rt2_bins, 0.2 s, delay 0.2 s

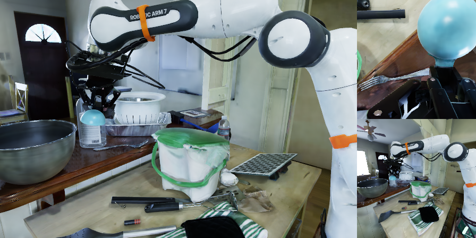R 687 250 326, 19 5 -98, 65 75 16, 24. Camera 7 617 518, 64 -72 -27, -74 -67 2

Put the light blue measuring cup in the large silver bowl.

0 135 148 134 131 121 132 255
